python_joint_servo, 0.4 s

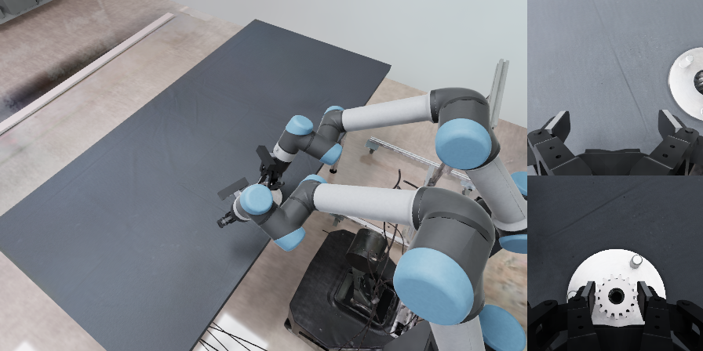R joints -168 -44 75 -140 -72 -43, 751 121 83, 24 37 -90, 84 -54 0, 40. L joints -184 -58 93 -151 -97 15, 747 301 132, 42 -15 -90, -35 -94 0, 85. Camera 368 709 1081, 33 -50 -80, -84 -55 0
right.servo_j([-2.936, -0.773, 1.310, -2.439, -1.248, -0.743])
right.gripper.move(0.040)
left.servo_j([-3.209, -1.008, 1.630, -2.639, -1.695, 0.257])
left.gripper.move(0.085)

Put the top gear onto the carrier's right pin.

right.servo_j([-2.941, -0.801, 1.306, -2.406, -1.247, -0.748])
right.gripper.move(0.000)
